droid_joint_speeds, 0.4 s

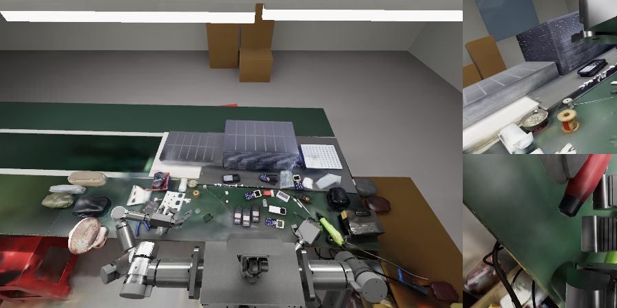R joints -141 108 -147 120 38 75 65, 264 -395 31, 10 -27 -96, -30 91 -29, 12, tips -60 -80 124, -63 -103 127, -34 -106 113, -6 -90 64. L joints -81 -47 -129 91 -113 -125 -10, 362 426 119, 94 0 -35, 0 -100 1, 129, tips -62 47 147, -95 192 126, -74 219 119, -11 105 32. Camera -84 59 1220, 62 1 -78, 1 -100 -1

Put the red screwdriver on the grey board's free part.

[-0.15, -0.03, -0.65, 0.63, -0.29, -0.60, -0.68, 0.91, 0.000, 0.000, 0.000, 0.000, 0.000, 0.000, 0.000, 0.000, 0.000, 0.000, 0.000, 0.000, 0.00, 0.00, 0.00, 0.00, 0.00, 0.00, 0.00, 0.00, 0.000, 0.000, 0.000, 0.000, 0.000, 0.000, 0.000, 0.000, 0.000, 0.000, 0.000, 0.000]
